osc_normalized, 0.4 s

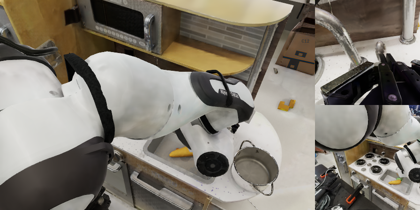R 795 -245 161, 84 22 -49, 12 -97 -23, 7. Camera 220 -361 832, 56 34 -76, 52 -85 0

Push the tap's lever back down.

[0.144, 0.017, -0.035, 0.000, 0.000, 0.000, 0.82]
